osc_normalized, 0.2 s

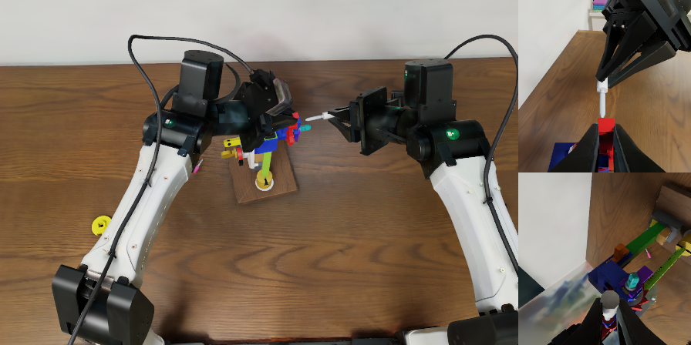R 415 -107 299, 51 61 -60, -68 -15 -72, 11. L 400 -23 320, 21 -90 -39, -98 -21 -5, 10. Camera 50 42 932, 38 -1 -93, -3 -100 0

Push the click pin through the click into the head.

[0.000, 0.000, 0.000, 0.000, 0.000, 0.000, 1.00, 0.013, -0.007, 0.016, -0.015, 0.116, 0.006, 1.00]
